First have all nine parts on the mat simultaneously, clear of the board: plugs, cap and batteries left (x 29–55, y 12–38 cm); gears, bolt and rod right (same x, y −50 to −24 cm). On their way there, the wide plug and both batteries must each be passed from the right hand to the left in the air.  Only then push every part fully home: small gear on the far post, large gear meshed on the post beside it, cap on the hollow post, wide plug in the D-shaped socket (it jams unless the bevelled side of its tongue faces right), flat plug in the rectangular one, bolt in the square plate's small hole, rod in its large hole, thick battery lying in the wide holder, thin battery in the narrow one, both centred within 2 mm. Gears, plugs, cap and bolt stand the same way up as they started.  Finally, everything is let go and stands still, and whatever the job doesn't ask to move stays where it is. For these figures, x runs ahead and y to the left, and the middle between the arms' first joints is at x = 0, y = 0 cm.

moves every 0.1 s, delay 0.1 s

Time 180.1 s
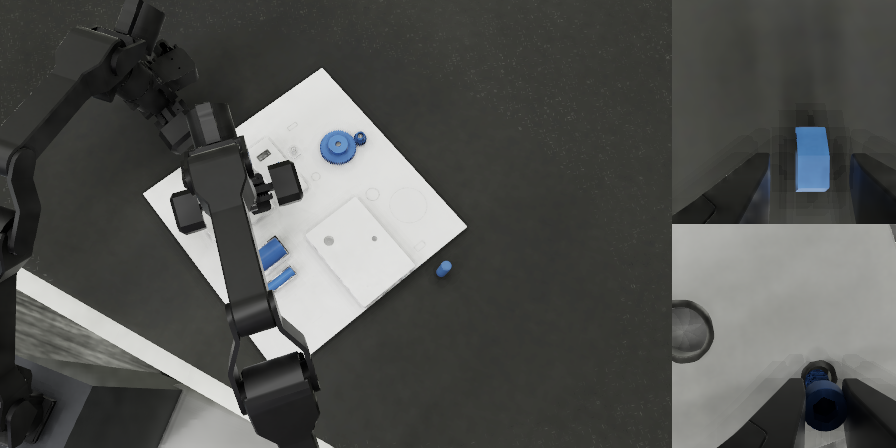C573 R459715322494598517595501531009 L429718364518597514562500422023

R500508500 L500503500
R500507500 L500502501
R500504500 L500502501
L500501501500500500477
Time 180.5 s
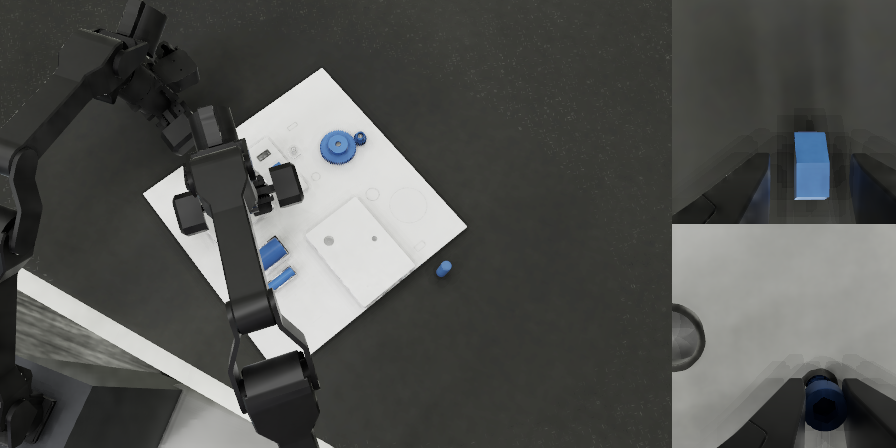C573 R459717322494598516595500531009 L429719364518597514562500422023

L500500500500500500477
L500499500500500499491
L500500500500499500494
L500500500500499500494
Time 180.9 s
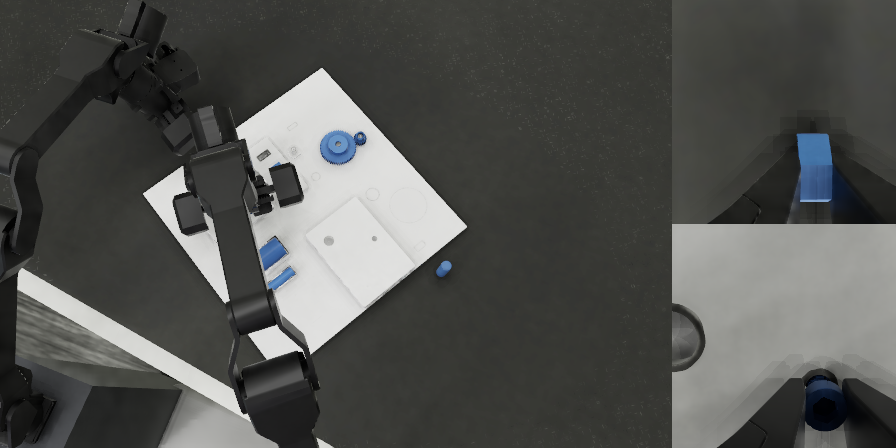C573 R459717322494598517595500531009 L429719364519597514562499422007

L500499500500500500494
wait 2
L500498500
L500497500
L500496500
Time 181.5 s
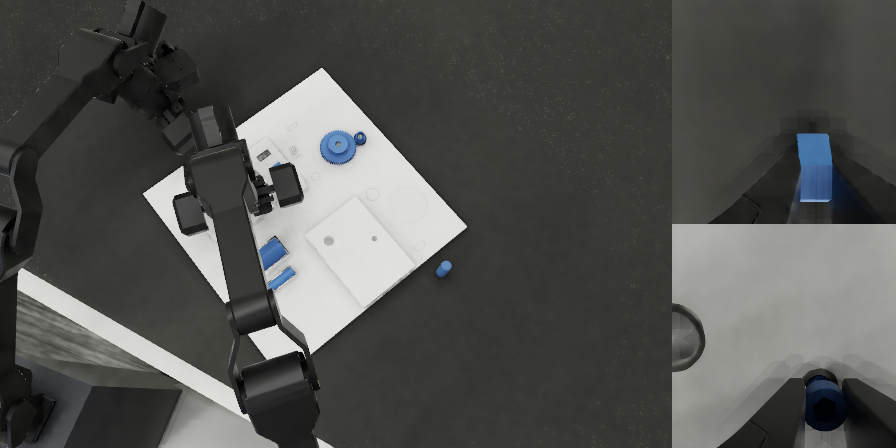C573 R459717322494598517595500531009 L429718364519597514562499422007

L500496500
L500495500
L500495500
L500495500
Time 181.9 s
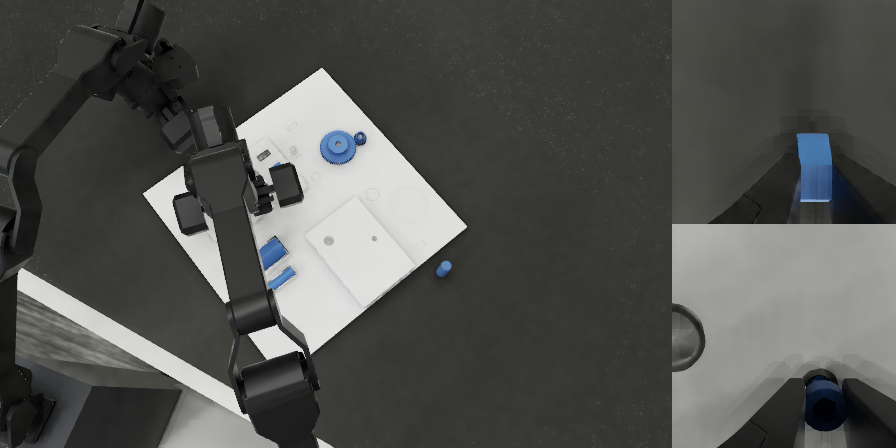C573 R459717322494598517595500531009 L429717364519597514562499422007

L500495500
L500495500
L500495500
L500496500
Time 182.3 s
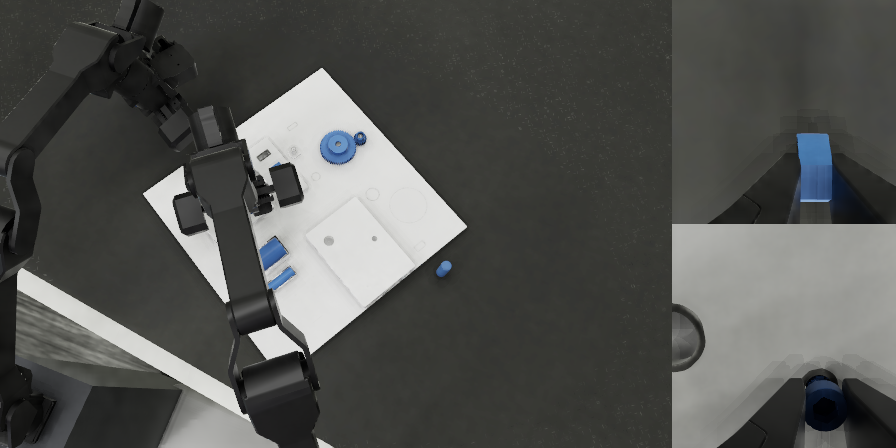C573 R459717322494598517595500531009 L429715364519597514562499422007

L500499500
hold
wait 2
R500499500500500500515
R500498501500500500515
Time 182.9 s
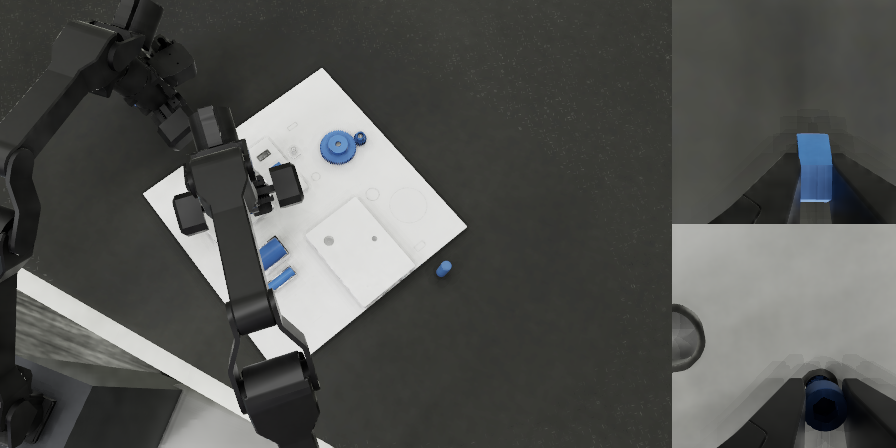C573 R459717322494598517595500531011 L429715364519597514562499422007

R500497500500500500510
R500493501
R500489500
R500485500
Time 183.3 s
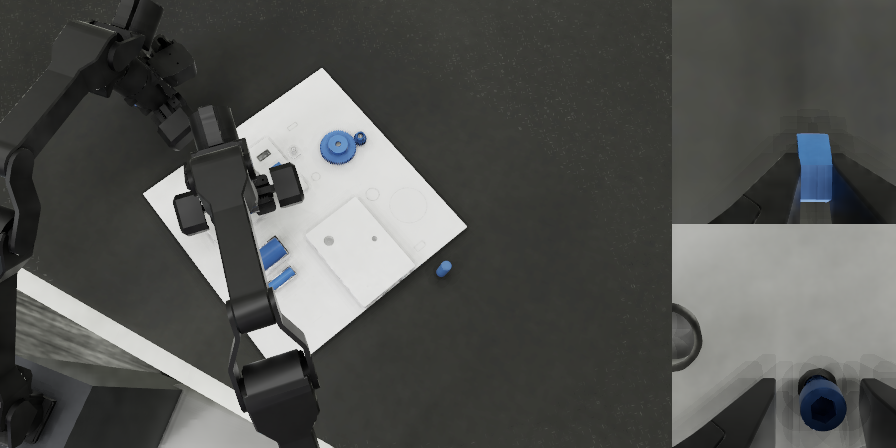C573 R459717322495599516595500531025 L429715364519597514562499422007

R500482500501500500507
R500481501501500500507
R500487500501500500505
R499494500
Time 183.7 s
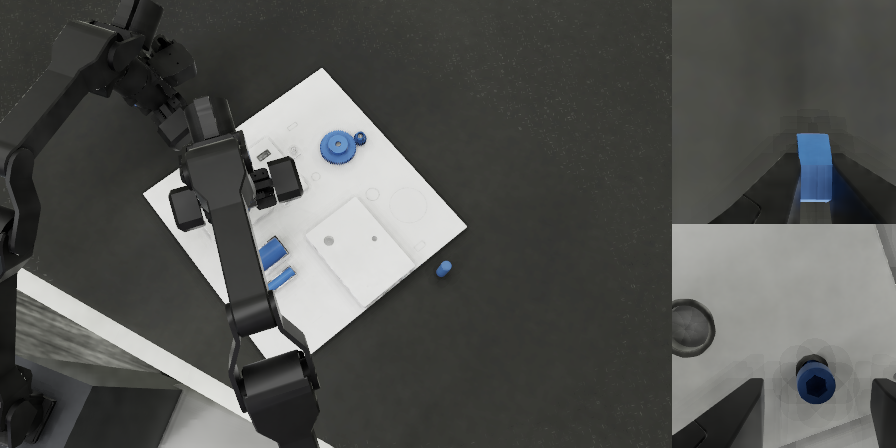C573 R459712322494599516595500531032 L429715364519597514562499422007

hold
R500497501
R501497501
R500497500
